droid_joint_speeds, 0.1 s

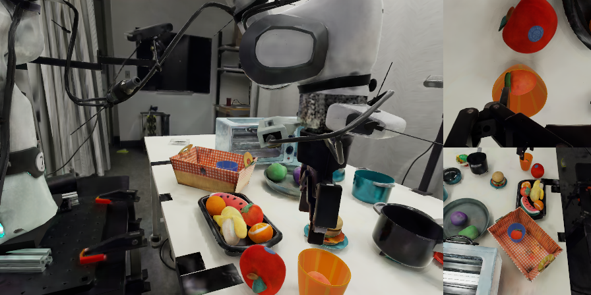R joints -8 21 -17 -129 12 149 -3, 484 -237 126, -1 0 -100, 53 85 0, 88. Camera 216 -486 349, 36 89 -27, 93 -36 5

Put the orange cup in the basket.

[-0.07, 0.07, 0.00, 0.10, 0.02, -0.03, -0.08, 0.00]
